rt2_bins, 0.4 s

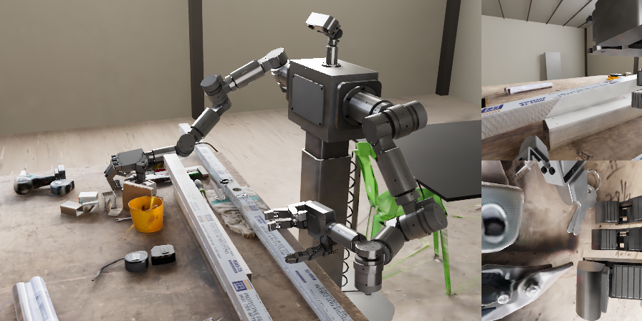R 688 -389 6, 11 -1 -99, -88 47 -10, 20, tips -60 -76 128, -63 -103 127, -38 -116 123, -6 -90 64. L 367 427 130, 93 1 -36, 13 -94 32, 129, tips -62 47 146, -94 192 126, -74 219 119, -11 105 32. Camera 943 1678 861, -32 -88 -34, -94 34 0

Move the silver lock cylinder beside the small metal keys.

0 131 130 128 127 128 140 215 128 128 128 128 128 128 128 128 128 128 128 128 128 128 128 128 128 128 0 128 128 128 128 128 128 128 128 128 128 128 128
